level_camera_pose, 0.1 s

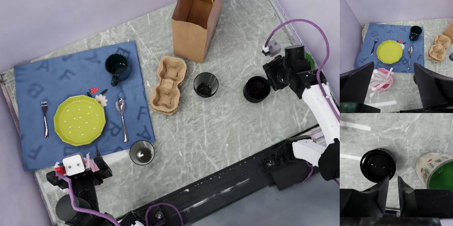R 356 1188 384, -27 87 41, 83 -1 56, 21. L -245 934 81, -29 32 90, 95 0 31, 87. Camera 1309, -1 98 21, 100 1 0
R589797346473587541583499556021 L439733270471532590595500531087

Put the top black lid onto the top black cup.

R589797347471586542582500557022 L439734270471532590595500531087
